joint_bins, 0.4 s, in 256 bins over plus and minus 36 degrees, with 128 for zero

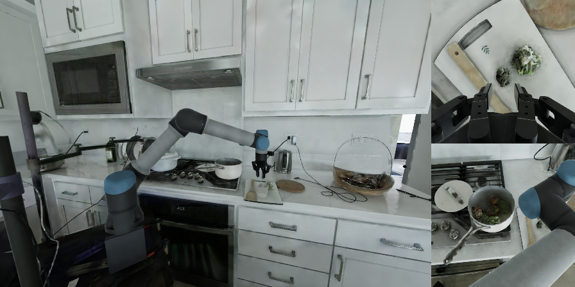R joints -195 -45 63 -108 -90 -24, 782 -75 94, 0 0 -100, 16 -99 0, 33. Camera 64 -729 465, 49 86 -16, 87 -50 -1

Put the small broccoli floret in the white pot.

128 142 139 103 128 130 99
